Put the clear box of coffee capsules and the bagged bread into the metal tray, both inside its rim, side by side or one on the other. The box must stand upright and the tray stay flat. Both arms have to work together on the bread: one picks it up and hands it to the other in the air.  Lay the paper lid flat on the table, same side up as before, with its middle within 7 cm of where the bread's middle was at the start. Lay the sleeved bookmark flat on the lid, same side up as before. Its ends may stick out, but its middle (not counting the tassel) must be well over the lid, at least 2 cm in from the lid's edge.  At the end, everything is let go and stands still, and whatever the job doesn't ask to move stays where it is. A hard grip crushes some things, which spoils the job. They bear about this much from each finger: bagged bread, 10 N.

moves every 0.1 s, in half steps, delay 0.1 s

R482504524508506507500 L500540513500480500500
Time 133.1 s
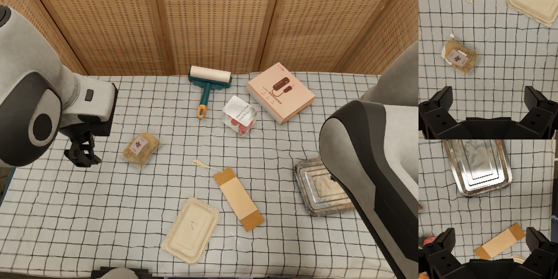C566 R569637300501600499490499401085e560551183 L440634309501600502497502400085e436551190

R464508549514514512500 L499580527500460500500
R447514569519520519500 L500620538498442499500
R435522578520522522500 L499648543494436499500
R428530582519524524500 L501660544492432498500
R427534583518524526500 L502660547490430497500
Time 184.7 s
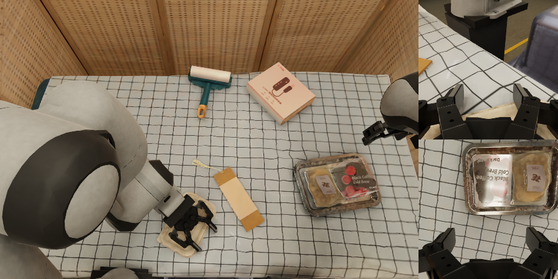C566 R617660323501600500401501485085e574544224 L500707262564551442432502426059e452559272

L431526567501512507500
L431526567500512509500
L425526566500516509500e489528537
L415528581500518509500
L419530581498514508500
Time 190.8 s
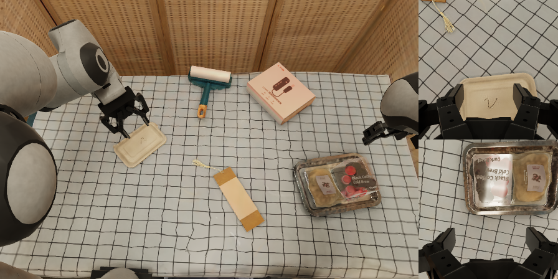C566 R617660323501600500401501485085e574544224 L445681340529590468421504439059e439553263

L576514452509502509525
L611522430514504512524
L633522411517504514512
L635516398519504515500
L627510396519502515500
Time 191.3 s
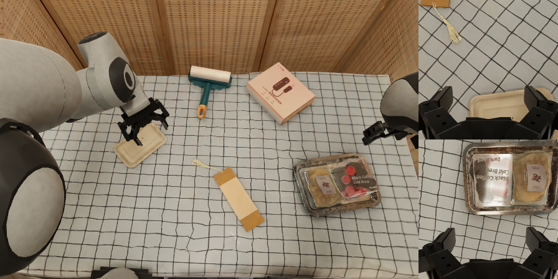C566 R617660323501600500401501485085e574544224 L460686335523593471419503442085e443551260

L619508398522502514500
L613508402522502514500
L610510403521504516500
L609512404521506516500
L607514408522506519500
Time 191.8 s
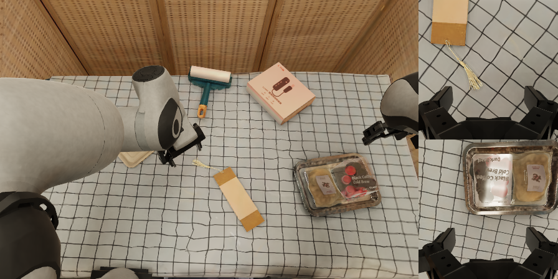C566 R617660323501600500401501485085e574544224 L486690319516597481417502444085e448548250

L605514411523508520500
L606514414524508518500
L607516417523508517500
L601518423522508514500
L600522429520506513500
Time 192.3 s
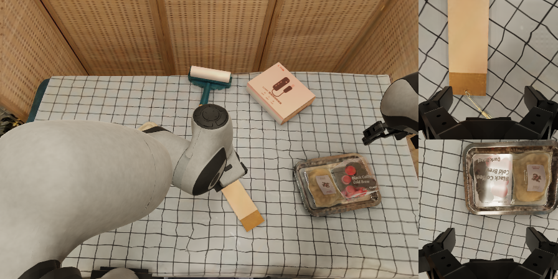C566 R617660323501600500401501485085e574544224 L509693303505600492415500447085e454548246

L583524443513504509500
L572524455509504505500
L546518477505504503500
L524514497
L511510506
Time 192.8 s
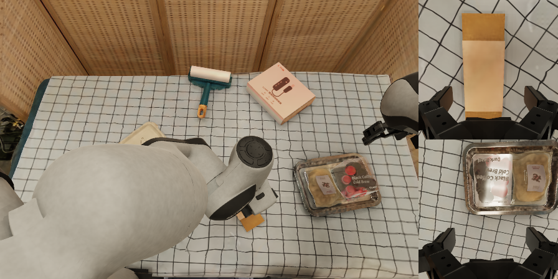C566 R617660323501600500401501485085e574544224 L523696293501600497414499449085e460549245

L505506507
L503504506
L503504506
L502504505
L503504504
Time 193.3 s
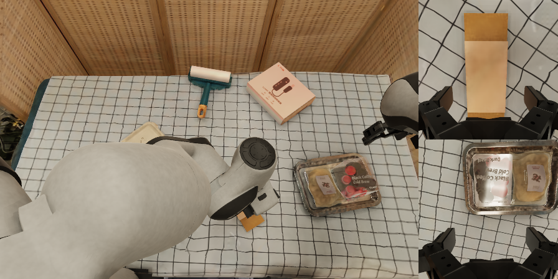C566 R617660323501600500401501485085e574544224 L523696293500600498414499449085e461549246

hold
hold
hold
hold
hold
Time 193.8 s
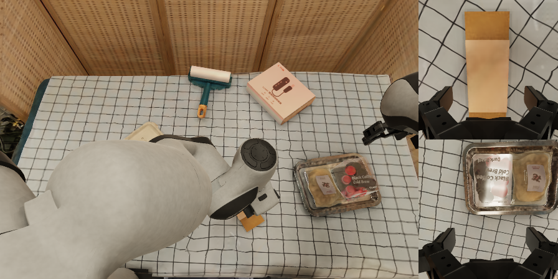C566 R617660323501600500401501485085e574544224 L524697293500600499414499450085e461550247

hold
L502520501
L504538502
L506552501
L505552503
L504548505
L503538506
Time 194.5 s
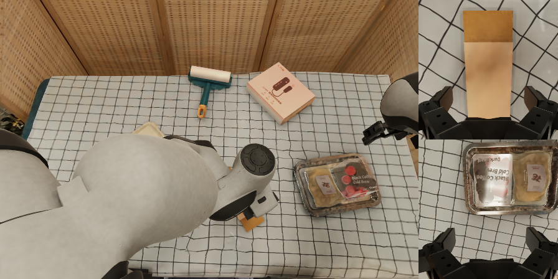C566 R617660323501600500401501485085e574544224 L524702293500600499413500450085e464552250

L501530507
L498520508
L496516507
L494516506
L494518503
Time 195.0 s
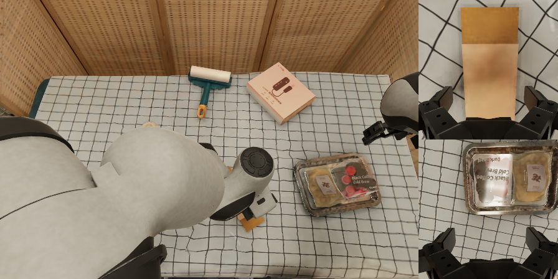C566 R617660323501600500401501485085e574544224 L525708293500600498414499450085e468555255

L494518503
L495514502
L495508502
L496504503
L498500504
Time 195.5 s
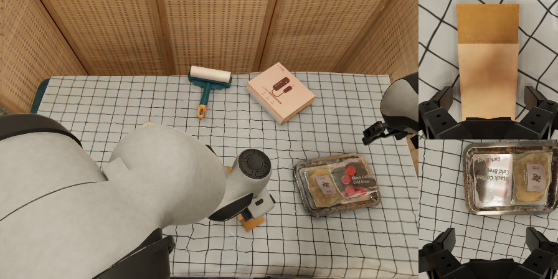C566 R617660323501600500401501485085e574544224 L524711293500600498414499450085e469556256

L497500505
L497500505
hold
hold
hold
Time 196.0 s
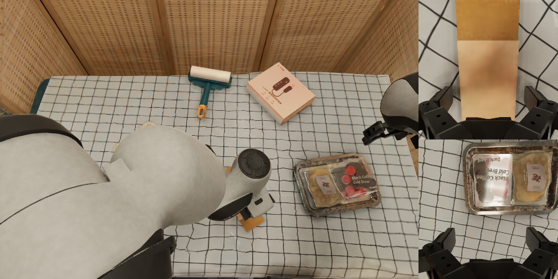C566 R617660323501600500401501485085e574544224 L524711293500600498414499450085e470556256

hold
hold
hold
hold
L500498500500498500460
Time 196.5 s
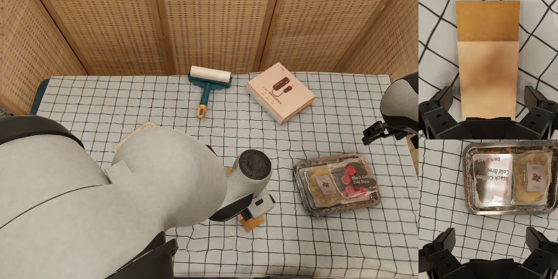C566 R617660323501600500401501485085e574544224 L524711293500600499414499450085e470556256

L500498500500498500460
L500498500500500500460
L498498499500500500474
L498500499500500500480
L498500499500500500480
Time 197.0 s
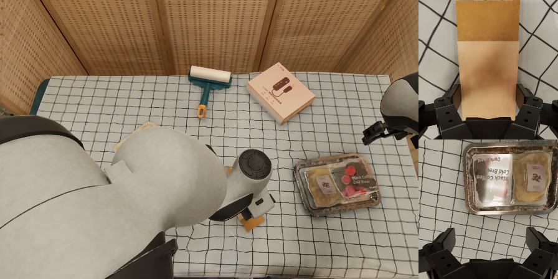C566 R617660323501600500401501485085e574544224 L524711294500600499414499449063e470556256

L498500499500500500480
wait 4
L499470497
L499440497
L492416502
L482396504
L448406520498506499490
L414426533496512498490
L375454546496516500490
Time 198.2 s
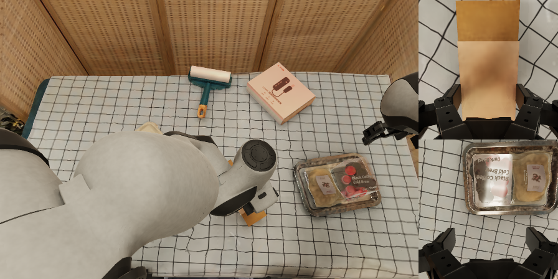C566 R617660323501600500401501485085e574544224 L524701296499600501414500450063e465552251

L351476556496516500490
L343486558496518500490
L348488558496518498490
L355486558497518496490
L361484559498518495490
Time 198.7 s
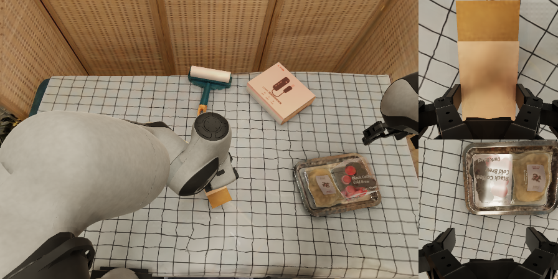C566 R617660323501600500401501485085e574544224 L498698311498600500408498460063e454549250

L363484560498518495490
L365484561498520495490
L366486562498520495490
L369486565498520495490
L371486569498518495490
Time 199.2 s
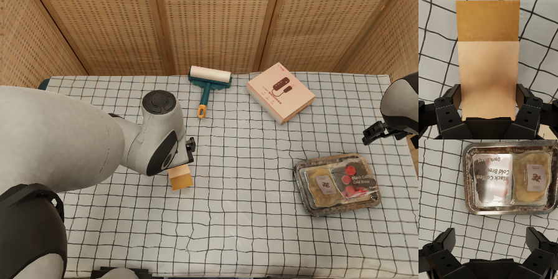C566 R617660323501600500401501485085e574544224 L473698323497600499405497470063e448549253

L373490574498518495490
L375496575498518495490
L376502578496520495490
L410522560495516497490
L444540545493510496490
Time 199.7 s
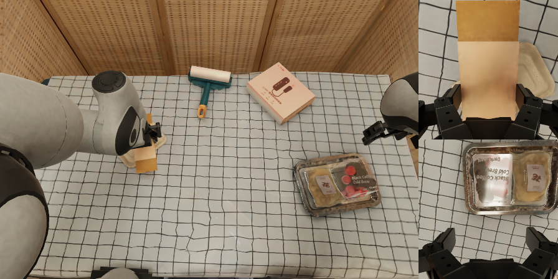C566 R617660323501600500401501485085e574544224 L445695337498600502402498483063e442549257

L482556524494506494490
L502564513494504494490
L511564506497502494490
L511560504498502495490
L510542503498502495490
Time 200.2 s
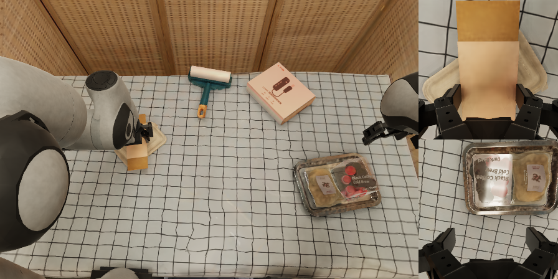C566 R617660323501600500401501485085e574544224 L439702340497600499401497485063e441553265

L508524507499502493490
L507510508501502494490
L508502511501500494490
L508500511501500494490
L507500508501500494490
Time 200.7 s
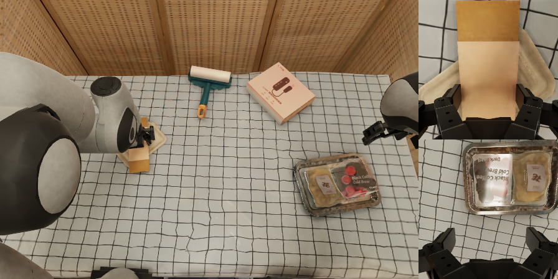C566 R617660323501600500401501485085e574544224 L439707340497600499401497486063e442556269

L506502506
L503502504
hold
hold
hold
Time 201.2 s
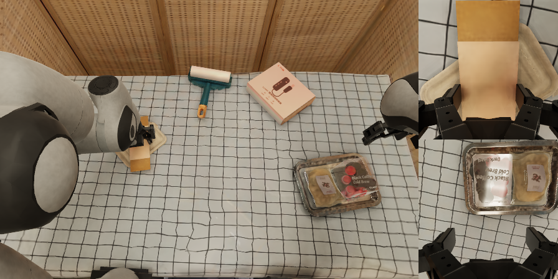C566 R617660323501600500401501485085e574544224 L440707341499600499401499486063e442556269

hold
hold
hold
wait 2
L500500500500500500522
L501500498500500500522
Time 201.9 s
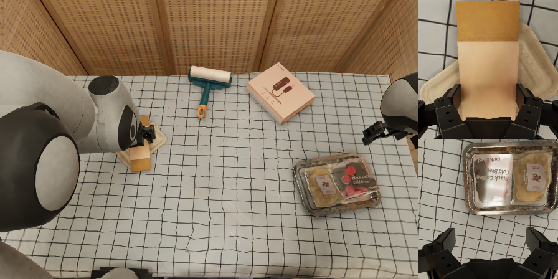C566 R617660323501600500401501485085e574544224 L440708341499600499401499486063e442556270

L501500498500500500522
L501500498500500500514
hold
hold
hold
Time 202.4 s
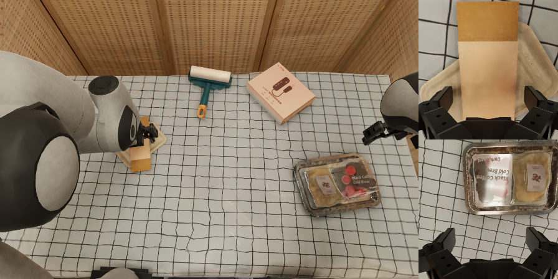C566 R617660323501600500401501485085e574544224 L440708341499600499401499486085e442556269

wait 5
L501474498
L501448498
L500418504
L499390506
L495364513
L490352518
L485350519
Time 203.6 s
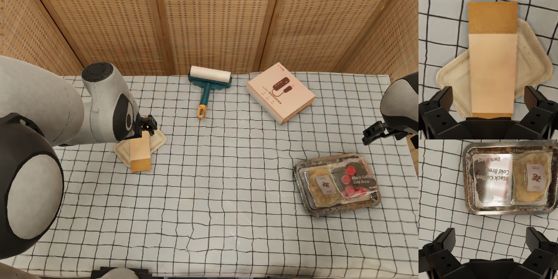C566 R617660323501600500401501485085e574544224 L441696344502600500401502486085e441552262

L482356520
L482376513498498508500
L480394507498498508500
L480430498498498508500
L480458491495498509500
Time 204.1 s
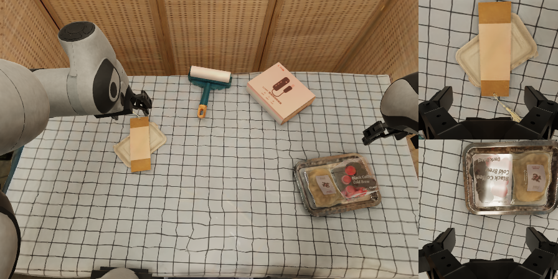C566 R617660323501600500401501485085e574544224 L441675349503600500401503487085e438547251

L480478487495496509500
L478486486495496509500
L480488487497496510500
L479488489497496510500
L483486489498498508500
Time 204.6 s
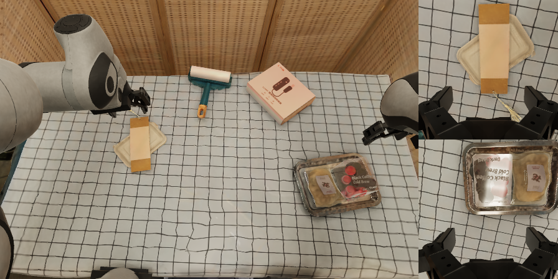C566 R617660323501600500401501485085e574544224 L440672350503600499401502487085e438546249

L490486493
L496488495
L499492497
hold
L501504498
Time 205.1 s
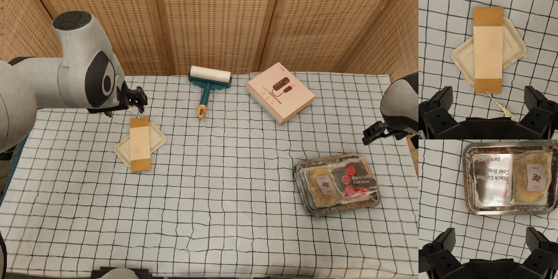C566 R617660323501600500401501485085e574544224 L439669349500600499401500486085e437546247

L501506498
L499506497
L499506497
L499506497
L499506497
L500504500
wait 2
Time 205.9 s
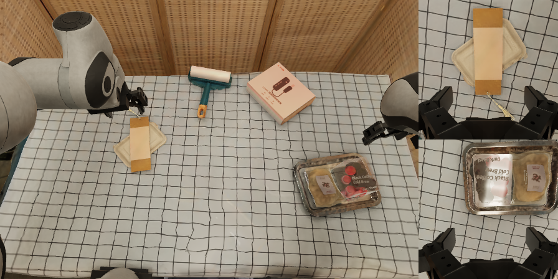C566 R617660323501600500401501485085e574544224 L439670348500600498401499486085e437546247

hold
hold
hold
hold
hold
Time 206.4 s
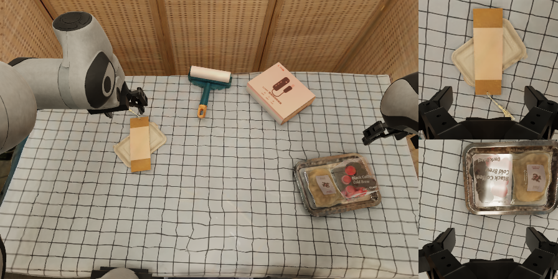C566 R617660323501600500401501485085e574544224 L439670348500600498401499486085e437546247

hold
hold
hold
hold
hold
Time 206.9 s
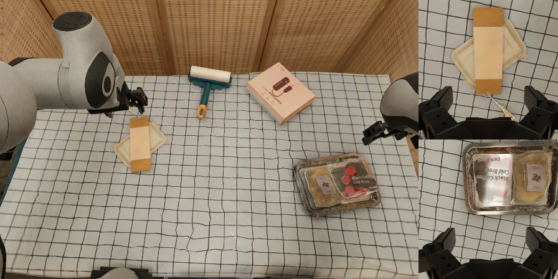C566 R617660323501600500401501485085e574544224 L439670348500600499401499486085e437546247

done
